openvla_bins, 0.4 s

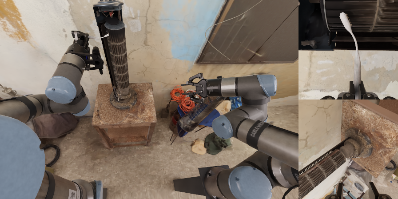R 169 -50 645, -77 0 64, 12 98 15, 40. L -272 -269 571, -3 -81 58, -7 58 81, 9. Camera 1303, 7 -54 -84

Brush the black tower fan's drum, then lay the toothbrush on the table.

128 128 128 128 128 128 115 138 130 128 128 128 128 1
